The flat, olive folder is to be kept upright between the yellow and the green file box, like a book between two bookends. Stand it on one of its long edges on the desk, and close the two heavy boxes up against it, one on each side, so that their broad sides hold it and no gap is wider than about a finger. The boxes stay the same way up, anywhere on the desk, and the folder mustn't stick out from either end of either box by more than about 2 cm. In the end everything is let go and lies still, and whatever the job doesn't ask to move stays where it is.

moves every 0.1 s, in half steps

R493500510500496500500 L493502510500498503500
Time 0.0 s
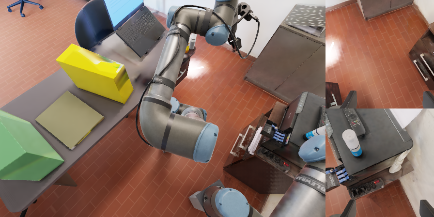C562 R659646276539590519548498412088 L582641415541588522547501412088

R487500518500494500500 L484502518499496504500
R472500539500486500500 L465504539499494509500
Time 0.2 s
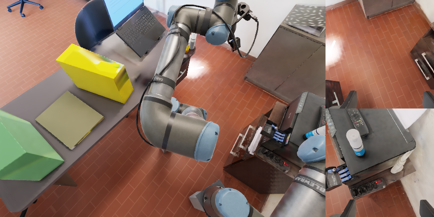C562 R658646278539590521550498414088 L580642417539589523548501412088

R461502551503482500500 L452504552498492513500
R440502572503472500500 L430508573496488519500
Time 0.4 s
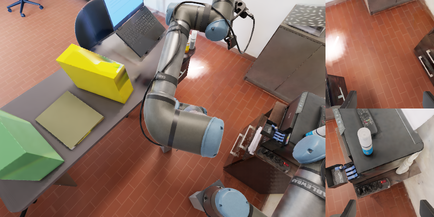C562 R654646283538590524556499417088 L575642422535591523550503413088

R426502585503466500500 L416510582495484524500
R405502597503458500500 L392512594493482527500
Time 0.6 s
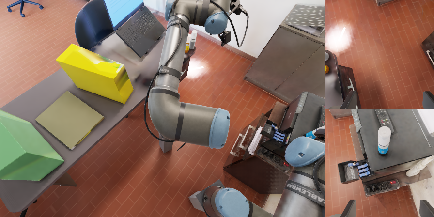C562 R647646291535589529565499424088 L567643429526594523554505416088

R394504598504456501500 L381512599490482530500
R381506596504454501500 L368512597488482531500
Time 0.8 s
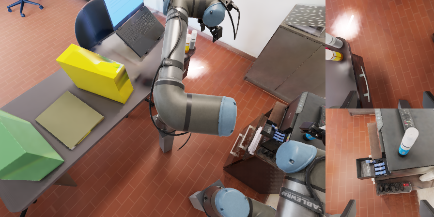C562 R637647300530589535575500434088 L556645438516596521558508419088

R375506590504452501500 L364510589488482531500
R366506578504450501500 L357510577486484529500
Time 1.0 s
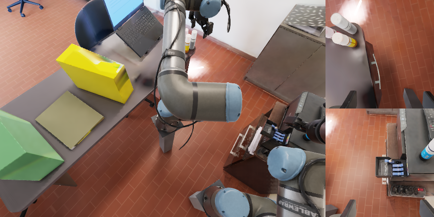C562 R626647308524588540584501446088 L544646446506598518562510422088

R363506569504450501500 L354508572484484528500
R359504561503450500500 L348508560481484526500
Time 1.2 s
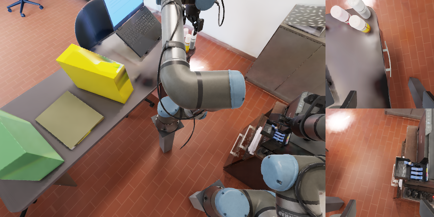C562 R613648314517588545591502460088 L531647452497599512564512424088

R359504558503450500500 L345506553481484526500
R354502552502448497500 L342506543480486525500
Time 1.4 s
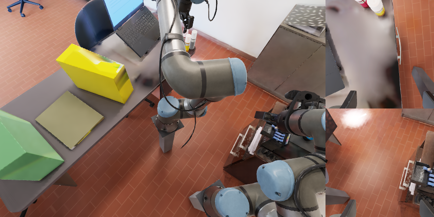C562 R604648318512587547596502471088 L520647456490599508567512426088

R351504548502448497500 L341504538478488524500
R350500539505448494500 L338504526475488521500
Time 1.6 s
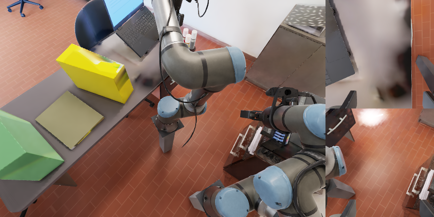C562 R590648322505587549599501487088 L506648459483598500569512428088

R353500536505450494500 L338502518475488521500
R351496525505452494500 L337502510474488518500
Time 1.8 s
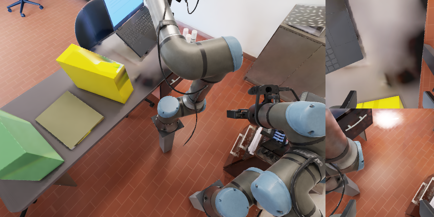C562 R577648326499586551600499503088 L492648461476597492570511430088

R349498517505452494500 L337502503473488517500
R346492504506454495500 L337502493472490514500
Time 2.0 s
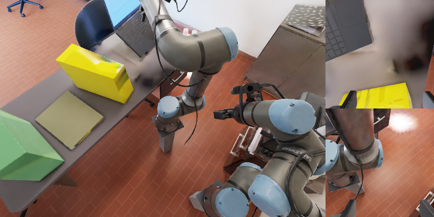C562 R560648327491585552598497521088 L473648461471594481573509432088

R345488499509454494500 L336502487472490514500
R347478493510458497500 L348500481473492513500
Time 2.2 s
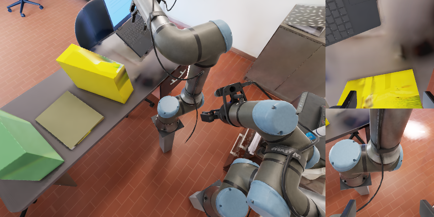C562 R549647327487584552595495532088 L463648460468591474574507433088

R348470491510462500500 L361500480473490510500
R349458489510468503500 L389498479478494506500
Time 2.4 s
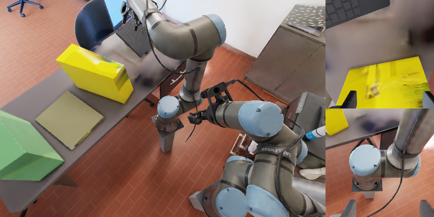C562 R536644326481583553590493543088 L450648458466587465576504435088

R348452488511470505500 L404498482482494504500
R349440487511474508500 L436498486488496503500
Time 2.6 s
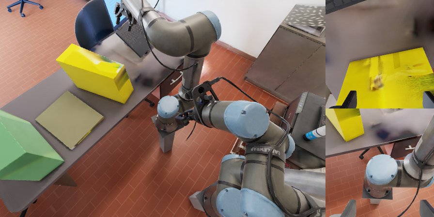C562 R522640325475581553586493551088 L441648457465585460577501436088

R350434485512478511500 L453500490490496503500
R352432476512480511500 L479500495
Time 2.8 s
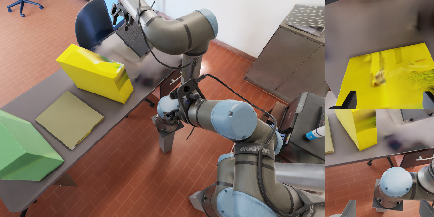C562 R509635324468578554582494557088 L436648456465583456578500437088

R350434468512480511500 L490500497
R353436457509480511500
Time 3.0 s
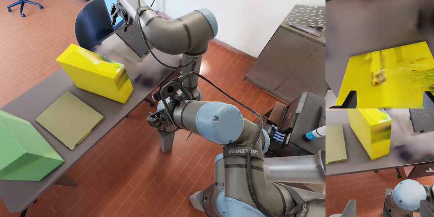C562 R496629322462575555578494562088 L435648455465583456578499437088

R353438450508482513500
R359440439508482513500
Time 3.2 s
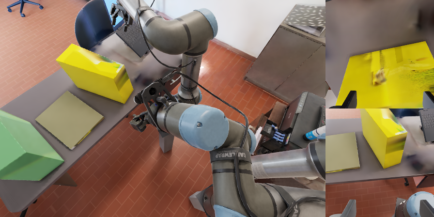C562 R482623317456572554575496567088 L435648455465583456578499437088

R359442432508482513500
R373448430506482512500
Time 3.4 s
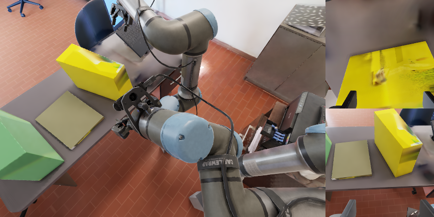C562 R467617310449568553570497572088 L435648455465583456578499437088

R382454431505484511500
R408464440503488510500
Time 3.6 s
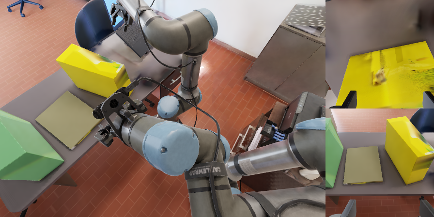C562 R457613304444565551566498575088 L435648455465583456578499437088

R423468446503490510500
R450480464501494506500
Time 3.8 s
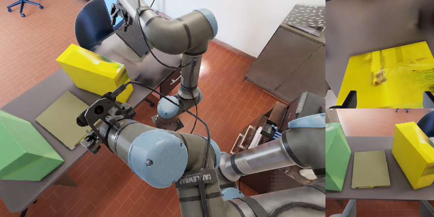C562 R451610299441563550564499577088 L435648455465583456578499437088

R464484471502494504500
R482492487
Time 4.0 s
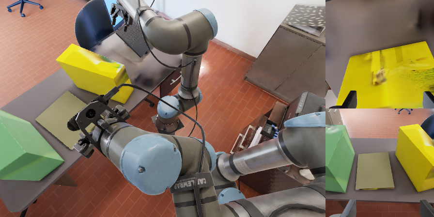C562 R448609297440563549563500578088 L435648455465583456578499437088

R492496494
hold
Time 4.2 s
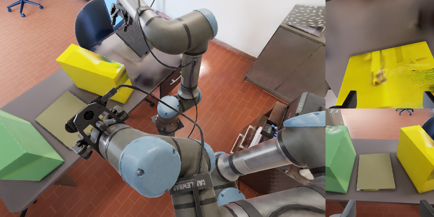C562 R447609297439562549563500578088 L435648455465583456578499437088

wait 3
L495498496502496501500
L491498491504492501500
L480496480509482501500
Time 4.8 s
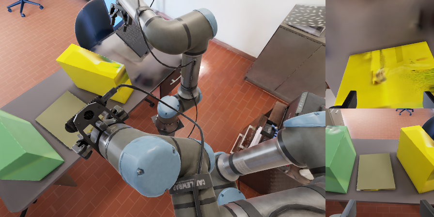C562 R447609297439562549563500578088 L434648455465583456579500439088

L474494474513476502500
L464490461518464503500
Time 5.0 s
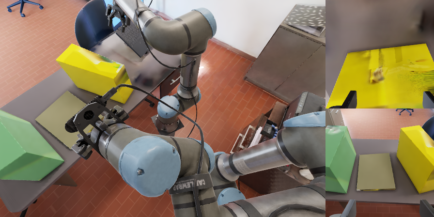C562 R447609297439562549563500578088 L432648453468584456583502445088

L459488455520458503500
L445486443525450503500
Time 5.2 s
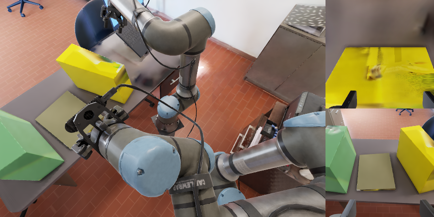C562 R447609297439562549563500578088 L427647448474587458591507459088

L439486438526446504500
L426486431526444504500
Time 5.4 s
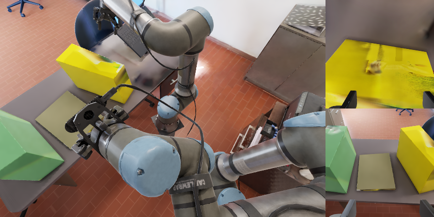C562 R447609297439562549563500578088 L421646442480590461597511476088

L420490430526444504500
L409492421526446504500
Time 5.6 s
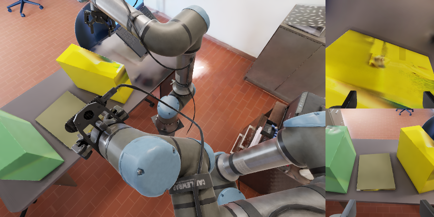C562 R447609297439562549563500578088 L414645435485593466599513494088

L402492417526446504500
L390496410525448503500
